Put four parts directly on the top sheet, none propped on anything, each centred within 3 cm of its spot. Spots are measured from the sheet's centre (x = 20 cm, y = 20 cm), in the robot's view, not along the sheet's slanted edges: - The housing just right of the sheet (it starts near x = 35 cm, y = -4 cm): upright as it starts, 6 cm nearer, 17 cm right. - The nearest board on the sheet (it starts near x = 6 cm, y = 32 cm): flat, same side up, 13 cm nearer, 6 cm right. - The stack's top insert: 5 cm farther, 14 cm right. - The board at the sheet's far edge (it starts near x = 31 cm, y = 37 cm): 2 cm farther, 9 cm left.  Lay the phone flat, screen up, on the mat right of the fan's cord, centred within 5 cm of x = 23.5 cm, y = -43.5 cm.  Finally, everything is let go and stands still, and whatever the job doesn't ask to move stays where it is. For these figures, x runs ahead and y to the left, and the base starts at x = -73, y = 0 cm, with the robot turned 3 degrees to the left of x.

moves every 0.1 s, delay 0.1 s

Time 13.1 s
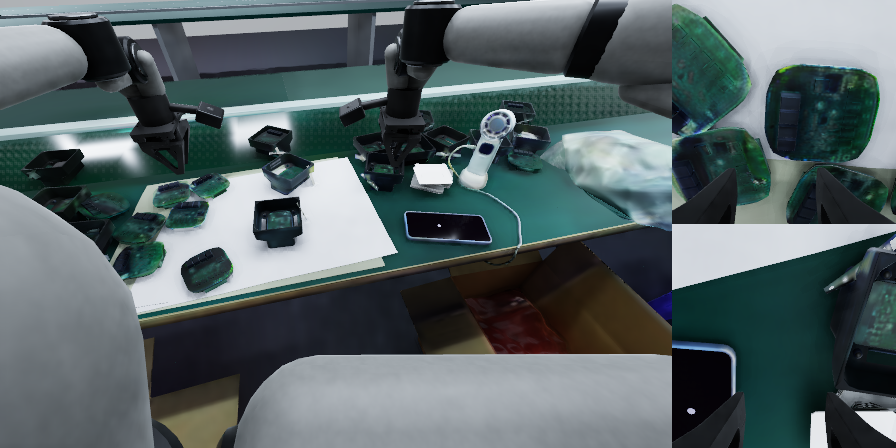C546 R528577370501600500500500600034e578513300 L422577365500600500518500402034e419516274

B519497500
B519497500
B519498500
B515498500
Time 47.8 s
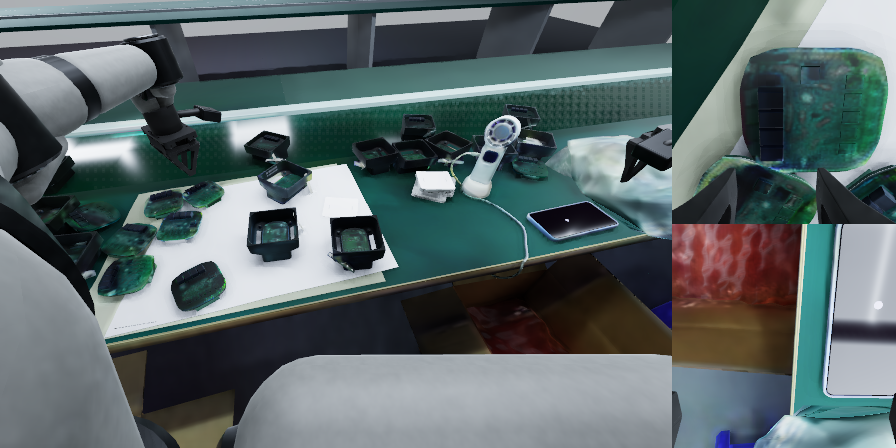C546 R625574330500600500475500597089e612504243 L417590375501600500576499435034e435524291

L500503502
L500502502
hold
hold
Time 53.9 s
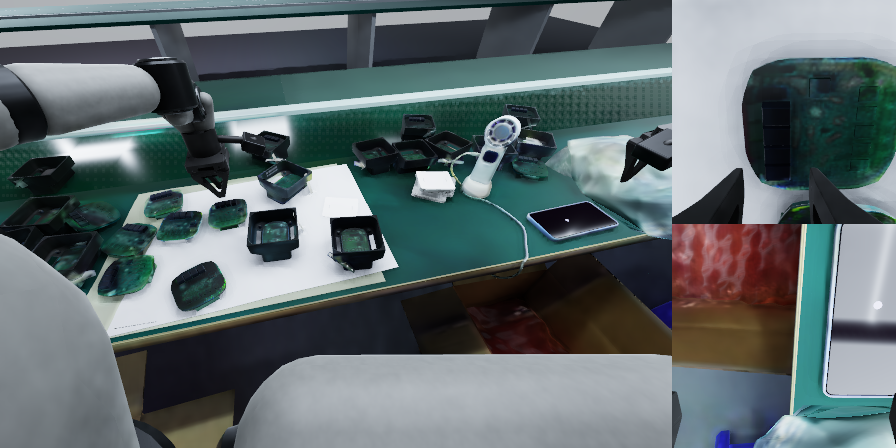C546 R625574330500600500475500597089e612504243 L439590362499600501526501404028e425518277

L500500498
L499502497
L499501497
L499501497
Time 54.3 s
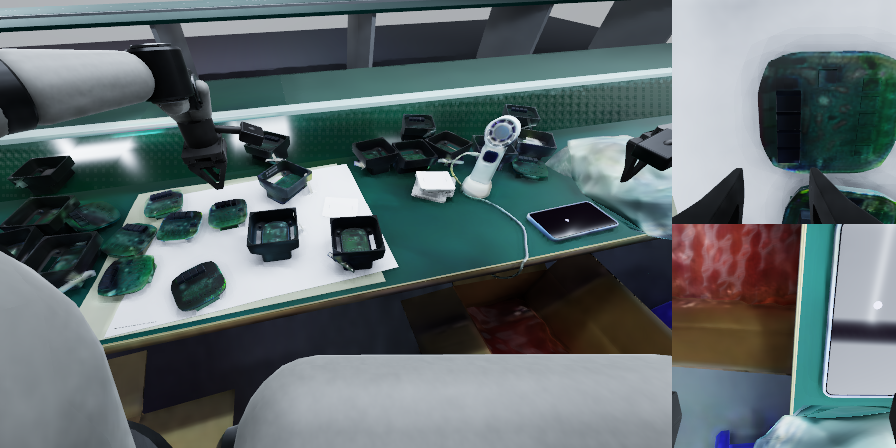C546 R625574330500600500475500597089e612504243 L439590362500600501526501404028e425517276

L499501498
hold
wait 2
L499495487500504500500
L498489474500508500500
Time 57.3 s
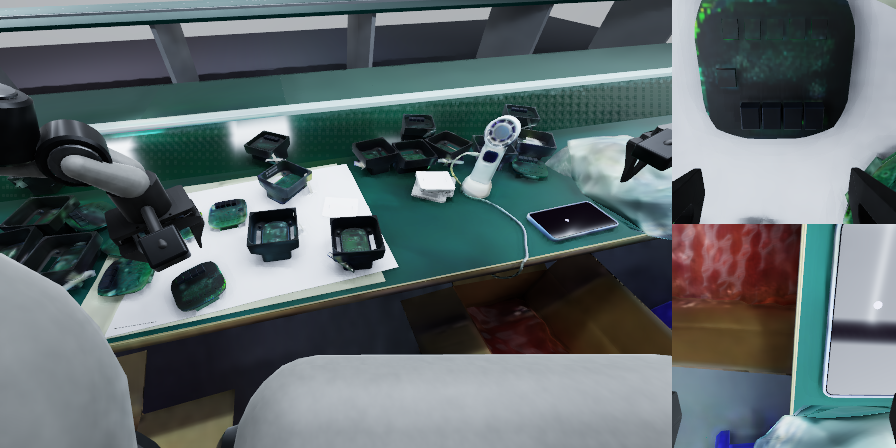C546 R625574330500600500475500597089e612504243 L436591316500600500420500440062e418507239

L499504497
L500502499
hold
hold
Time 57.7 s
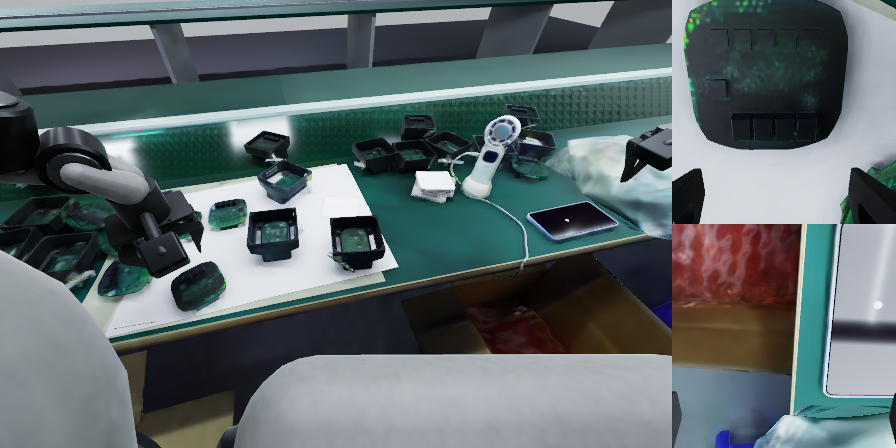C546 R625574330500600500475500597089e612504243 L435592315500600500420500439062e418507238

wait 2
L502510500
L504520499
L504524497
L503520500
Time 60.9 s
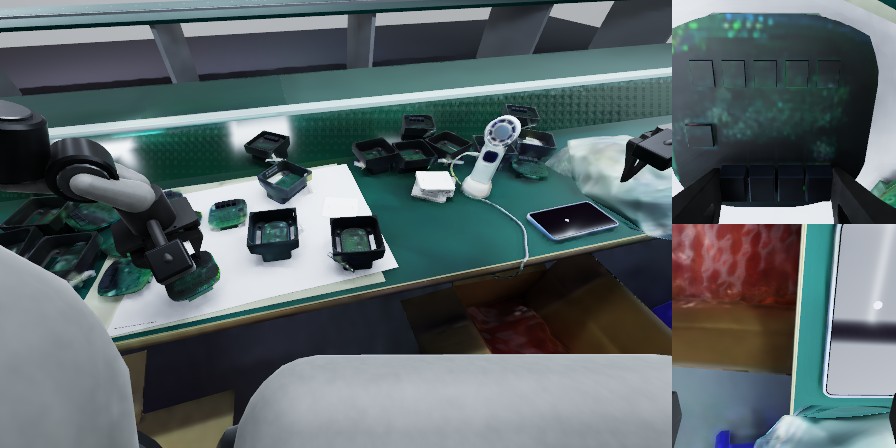C546 R625574330500600500475500597089e612504243 L436594315500600500420500440046e418507238

hold
L508500494500492500500
L516500487500484500500
L520500484499482500500
L517499487500481500500
L517499490501481500500
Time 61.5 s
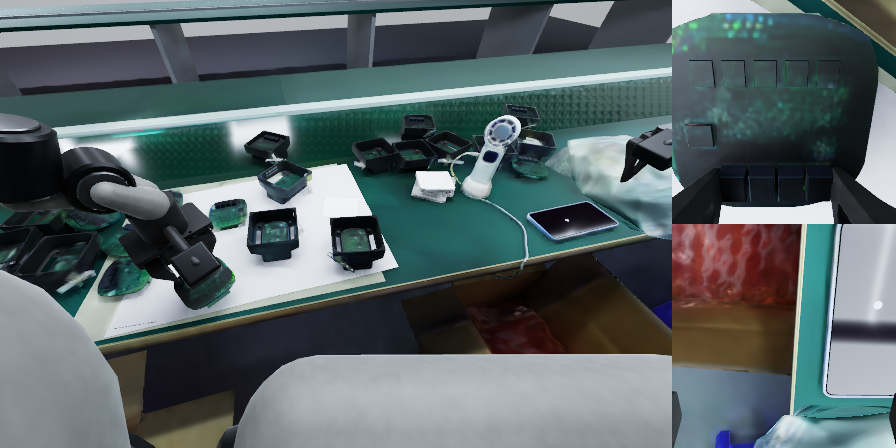C546 R625574330500600500474500597089e612504243 L444594310500600500437500422046e419506233

L517500489500481500500
L516500492500481500500
L516500492500481500500
L521500494500481500500
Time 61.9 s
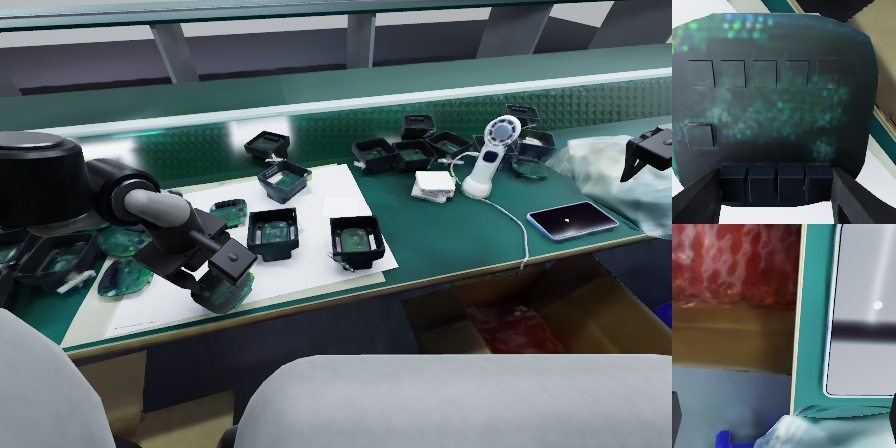C546 R625574330500600500474500597089e612504243 L451594306500600500461500408046e420506230

L527500495500482500500
L530501500500483500500
L530501505500483500500
L526502510501483500500
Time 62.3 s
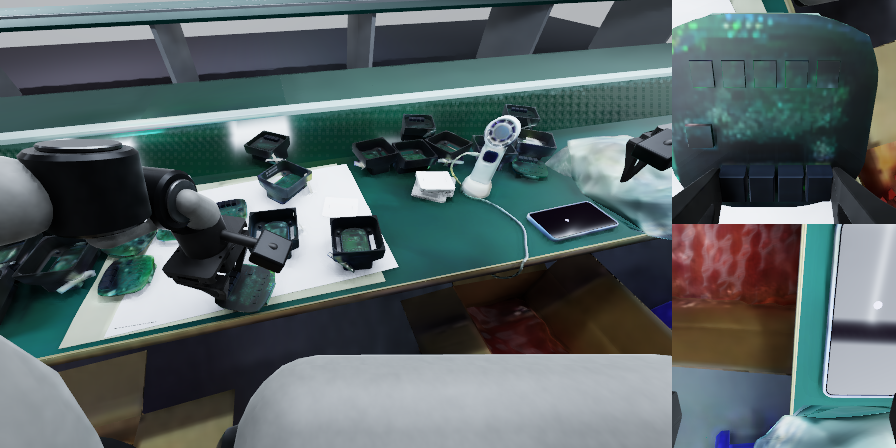C546 R625574330500600500474500597089e612504243 L461594305500600499489499401046e420506236

L525501514501484500500e506496543
L522504511500483500500e509495543
L516500516502483502500
L515510514502491501500
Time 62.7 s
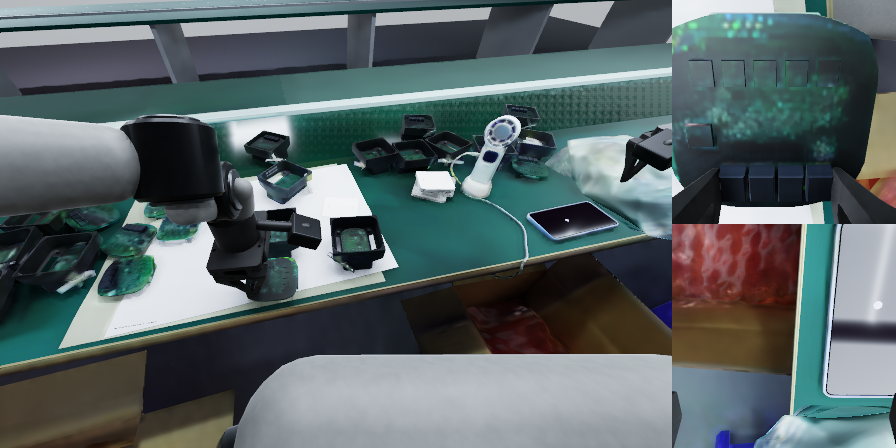C546 R625574330500600500474500597089e612504243 L469594308501600499513499401046e421507250

L513526507
L507524502
L502514502e506500512
L499506503e507495505
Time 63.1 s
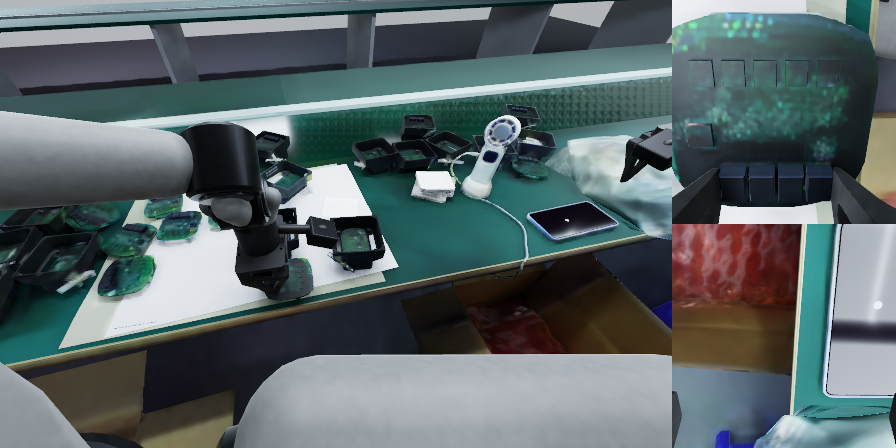C546 R625574330500600500474500597089e612504243 L473602310501600498518498402046e421510261

L499502504
L500502503501500501514
L499503502501500501512
L499502502501500501508
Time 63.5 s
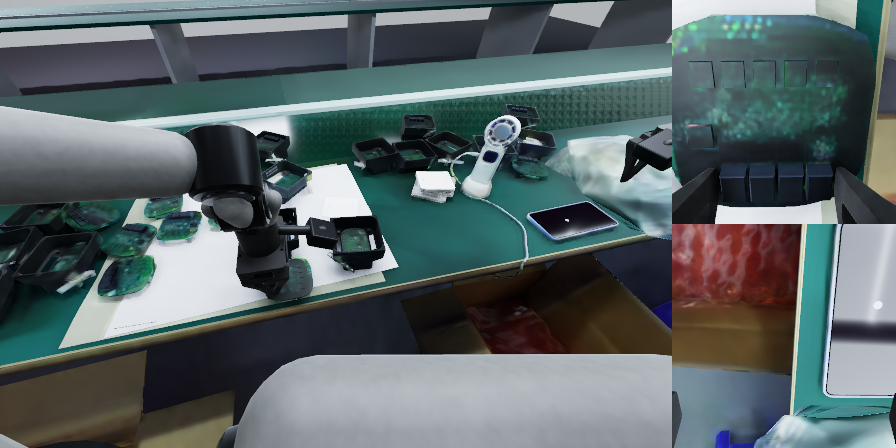C546 R625574330500600500474500597089e612504243 L473602311501600499518499402057e423509261

L498501502
L498501501
L499502501
L499494501
L499485500
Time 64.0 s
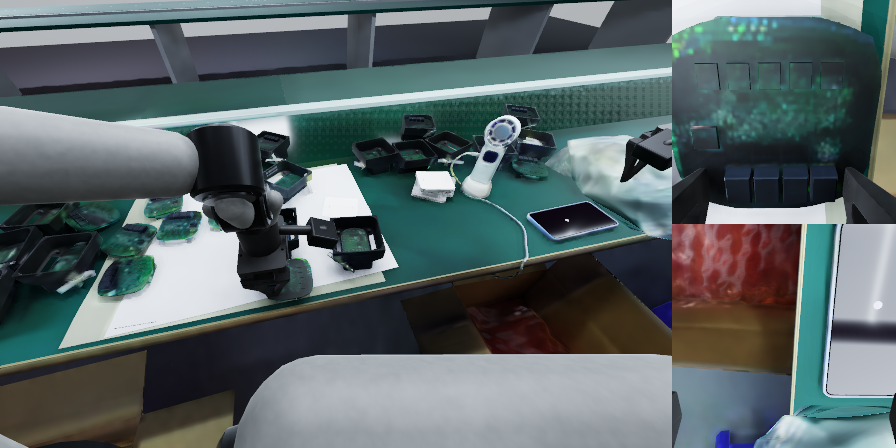C546 R625574330500600500474500597089e612504243 L473602311500600500518500402057e423508261

L499470500
L499460501e507477476
L499471503e506483483
L499489502
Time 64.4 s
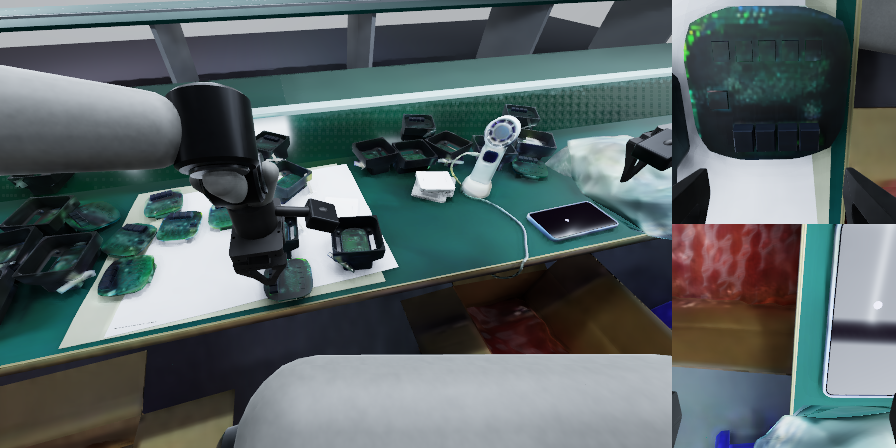C546 R625574330500600500474500597089e612504243 L473591312500600500517500402057e424504257

hold
L499501499
L499501499
hold
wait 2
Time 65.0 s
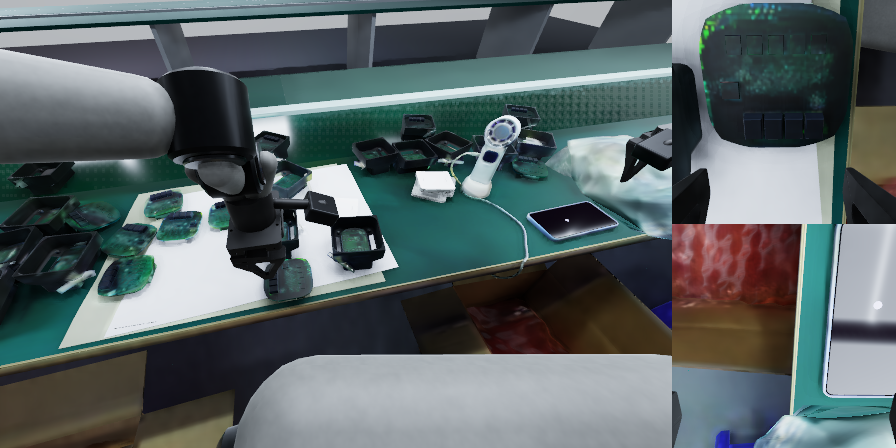C546 R625574330500600500474500597089e612504243 L473590312499600500518501402057e425502254

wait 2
L486496497500503500506
L472492494500507500506
L464487495502507501500
L466486496502507500507
L464487495501507500507
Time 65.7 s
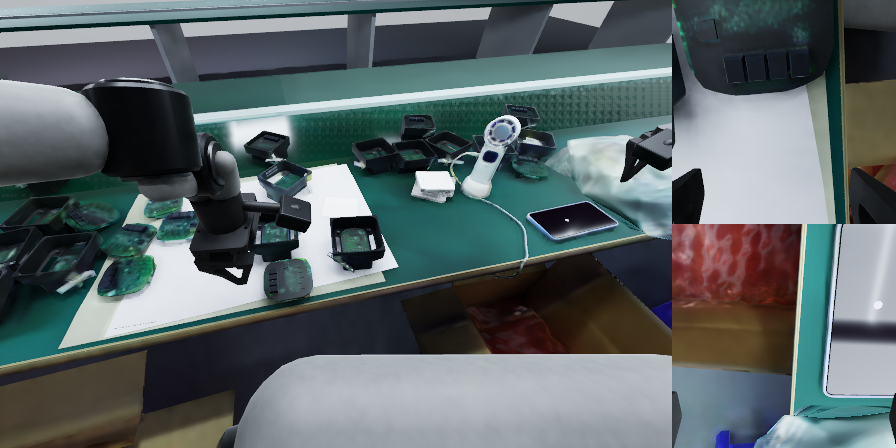C546 R625574330500600500474500597089e612504243 L463588309501600499507499400063e423502241

L464488495501506501500
L465487495502507501507
L466486495501508500507
L466486494501507500500
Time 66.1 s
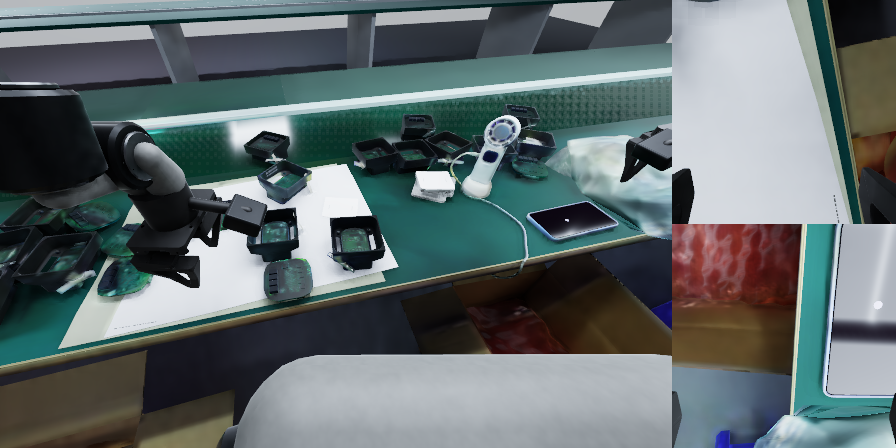C546 R625574330500600500474500597089e612504243 L450583306501600499495499400072e423504225

L467484495501507500508
L468481494502508500507
L468480496502507501500
L465474494501508501506
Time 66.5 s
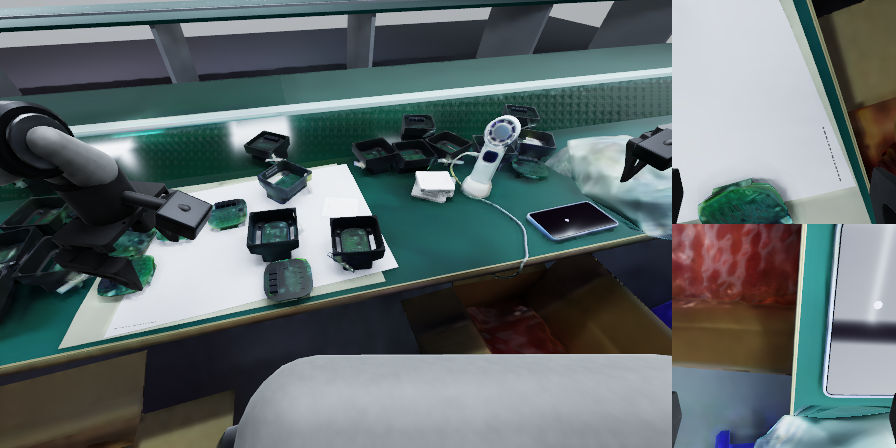C546 R625574330500600500474500597089e612504243 L437577303501600499484499401080e424507215

L461468493501510501506
L461462492502510500508
L466461491501510500505
L481475496501505500500
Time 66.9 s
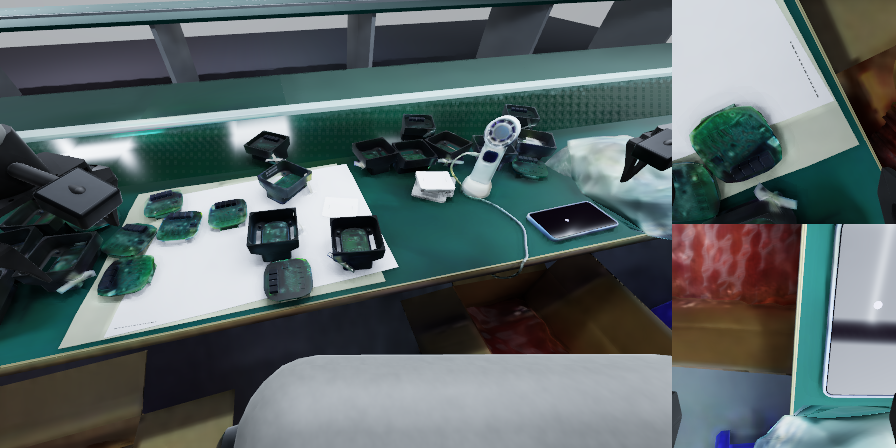C546 R625574330500600500474500597089e612504243 L419563299500600499467499406089e425508210

L495492500
L504500501
L503501501
L503500501
L503500501
L503500501
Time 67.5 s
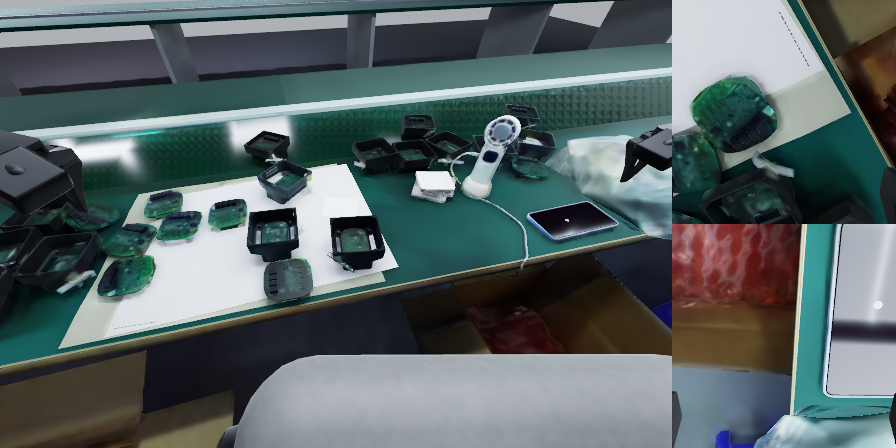C546 R625574330500600500474500597089e612504243 L417560299500600500467500406089e425508210

hold
hold
hold
hold
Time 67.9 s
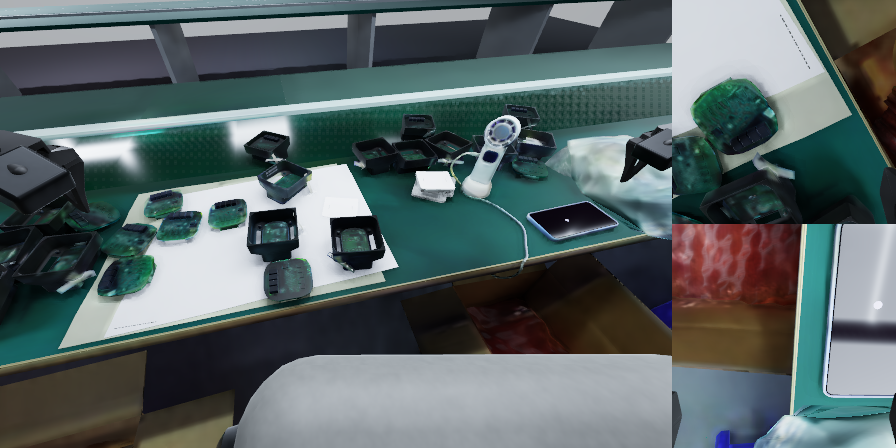C546 R625574330500600500474500597089e612504243 L418560299500600500467500406089e425508210

hold
hold
hold
hold
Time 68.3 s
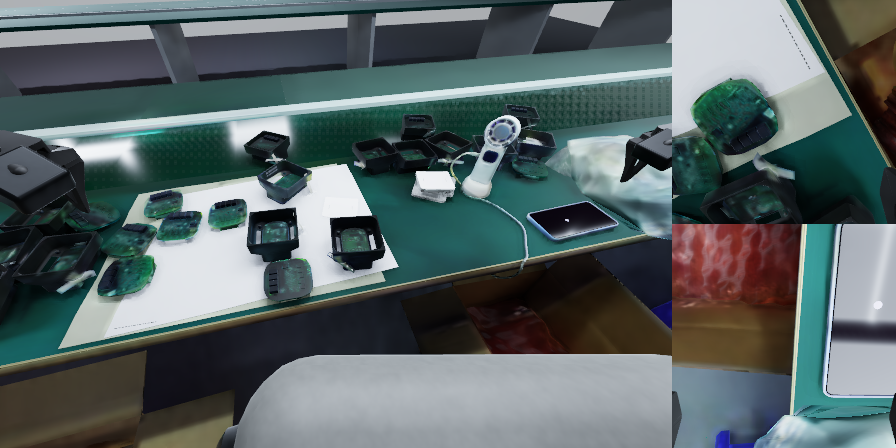C546 R625574330500600500474500597089e612504243 L418560299500600500467500406089e425508210

hold
hold
hold
hold
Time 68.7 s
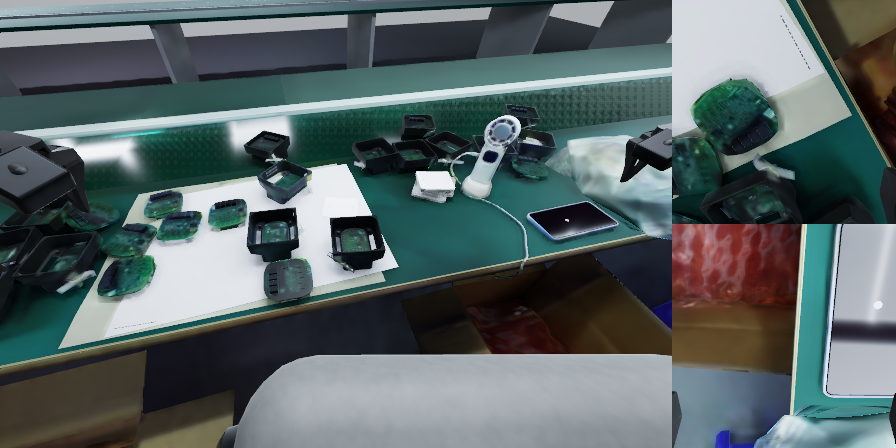C546 R625574330500600500474500597089e612504243 L418560299500600500467500406089e425508210

hold
hold
hold
hold
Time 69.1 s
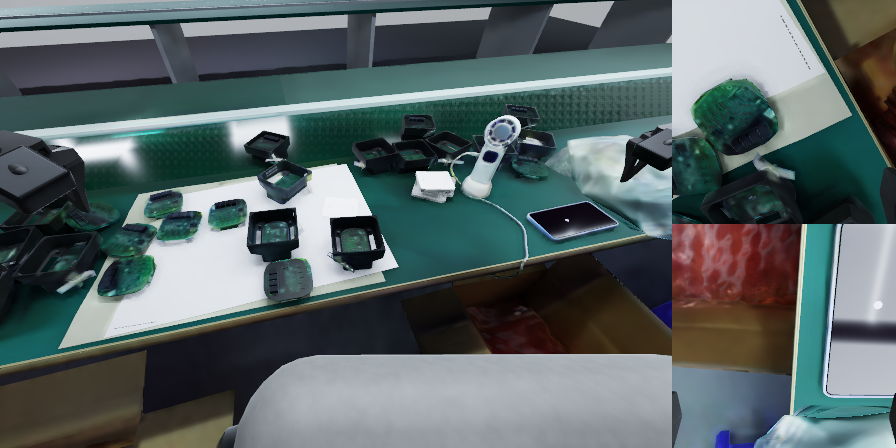C546 R625574330500600500474500597089e612504243 L418560299500600500467500406089e425508210

done
